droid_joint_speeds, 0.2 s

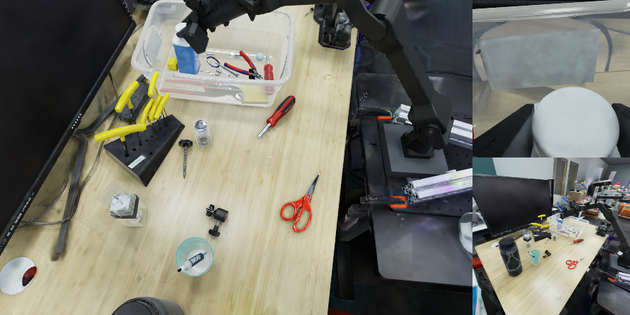R joints -26 138 115 -12 -16 -10, 614 -241 148, 83 -9 -55, -12 -99 -2, 34. Camera 429 404 701, 3 -45 -89, -100 -7 0

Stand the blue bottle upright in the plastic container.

[-0.01, -0.01, -0.07, 0.11, -0.04, 0.01, 0.16]
